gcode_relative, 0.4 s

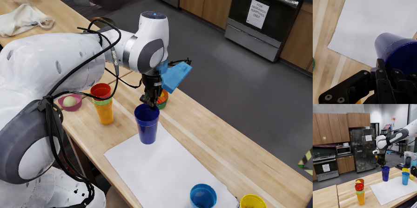R 420 25 298, -5 -2 -100, -99 -13 5, 6. Camera -75 -370 972, 55 42 -72, 61 -79 0

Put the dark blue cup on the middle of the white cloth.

G91 G1 X-13.9 Y-82.6 Z-67.9 A-0.1 B-0.2 C-0.2 S0.3
